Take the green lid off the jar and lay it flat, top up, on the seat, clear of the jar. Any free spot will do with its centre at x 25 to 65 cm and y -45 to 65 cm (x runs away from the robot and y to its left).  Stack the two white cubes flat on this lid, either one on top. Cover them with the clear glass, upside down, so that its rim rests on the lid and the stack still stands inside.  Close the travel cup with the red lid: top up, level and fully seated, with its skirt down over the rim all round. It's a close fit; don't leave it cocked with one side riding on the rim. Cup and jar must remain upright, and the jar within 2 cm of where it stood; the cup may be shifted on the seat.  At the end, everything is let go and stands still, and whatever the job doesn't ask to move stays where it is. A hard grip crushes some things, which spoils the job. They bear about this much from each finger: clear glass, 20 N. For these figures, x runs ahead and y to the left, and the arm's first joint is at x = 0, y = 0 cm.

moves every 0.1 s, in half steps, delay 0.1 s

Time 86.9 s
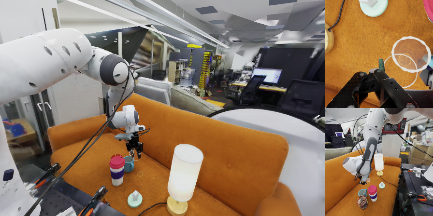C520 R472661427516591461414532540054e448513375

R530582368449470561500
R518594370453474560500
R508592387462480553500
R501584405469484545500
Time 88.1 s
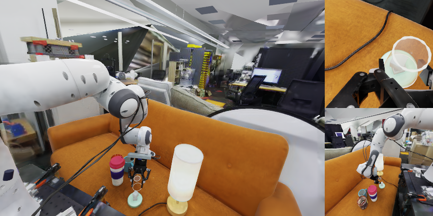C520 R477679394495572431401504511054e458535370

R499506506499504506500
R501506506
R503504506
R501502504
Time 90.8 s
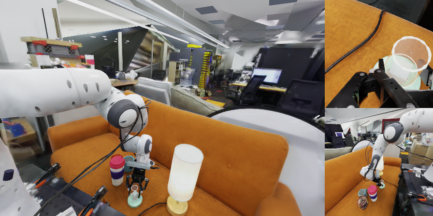C520 R474690387489570430401500515054e458544368

R512530510503496495500
R513524508
R513518506
R511516506
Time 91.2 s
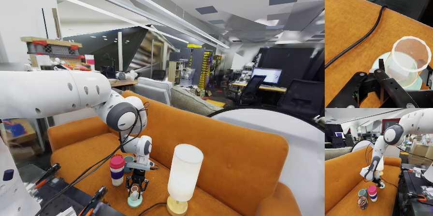C520 R474692387490570430401500515054e457546368

R511514506
R511514506
R509512505
R505510503
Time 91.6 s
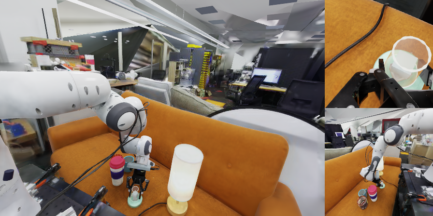C520 R475693388491571430401501514054e457547368

R502506502
hold
hold
hold
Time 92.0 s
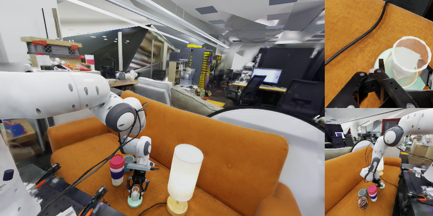C520 R476694388492571430401502513054e456548369

hold
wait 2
R498498498500500502522
R498498498500500502522
R498498498500500502519
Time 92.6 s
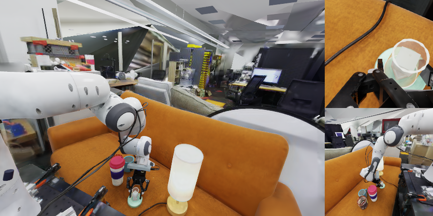C520 R476694388492571430401502513061e456548369

R498498498500502500511
hold
hold
hold
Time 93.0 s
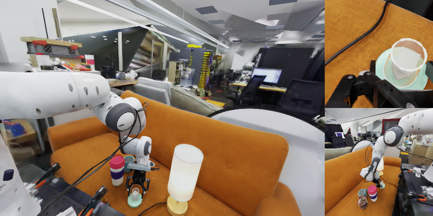C520 R476694388492571430401501513076e456548369

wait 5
R498488500
R498478500
R501450506
R502424510
R505406532
R506396550
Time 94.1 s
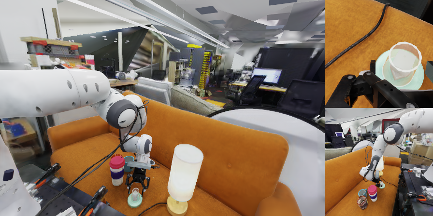C520 R476688391491572431401501513076e457542369

R506400562
R507408568
R505430554e475478522
R506452540e473492521
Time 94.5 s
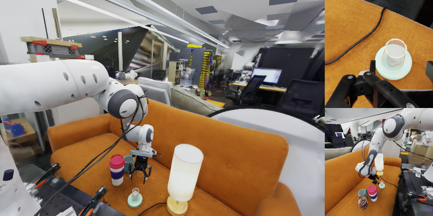C520 R477676399491573432401501515076e457535371

R505474521494496501500
R509488507494494499500
R512494500494494499500
R512496498496496499500
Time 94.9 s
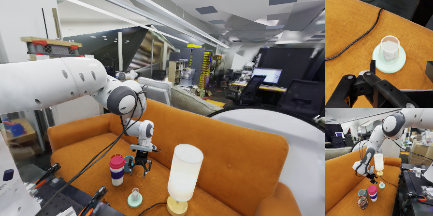C520 R476672403490573432401501515076e455534372

R512496500496496501500
R512496500496496501500
R511496502
R505500503
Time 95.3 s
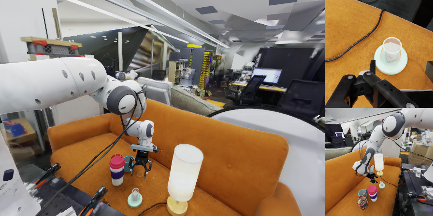C520 R477671403491572431401501514076e454534373

R501504504
R500506500
R500506498
R502504498
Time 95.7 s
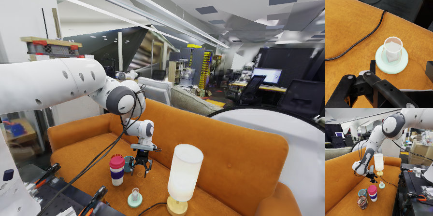C520 R477671403492571430401501513076e453535373

hold
hold
hold
hold
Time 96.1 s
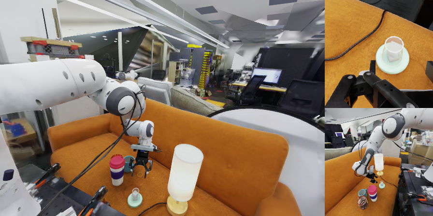C520 R478672403492571430401501513076e453535373

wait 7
R496498501
R496498501
R496498501
hold
hold
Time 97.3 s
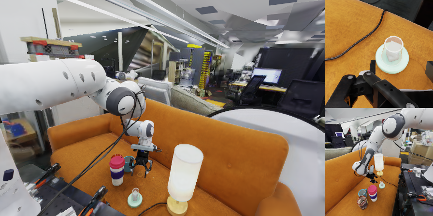C520 R477672403491571430401501513076e454535373

done
